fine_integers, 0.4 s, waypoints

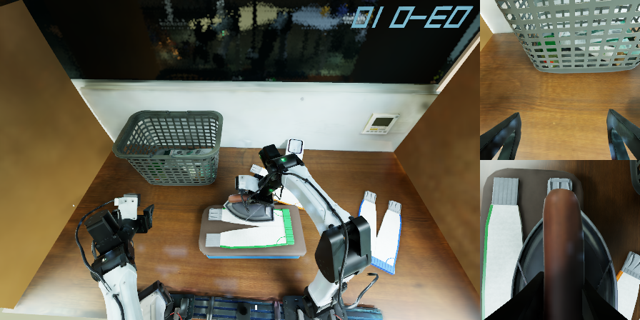R 313 -42 197, 2 51 -86, 100 1 3, 29. L 266 342 216, 88 8 -47, 4 -100 -9, 74. Camera -63 -19 862, 65 2 -76, 1 -100 -2
31274,-4212,19684,-19117,-19496,-5503,2873,26593,34198,21638,-26102,195,-15651,7374

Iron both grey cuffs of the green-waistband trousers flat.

30998,-5485,16657,-19260,-19358,-4731,0,26593,34192,21635,-26098,209,-15667,7244
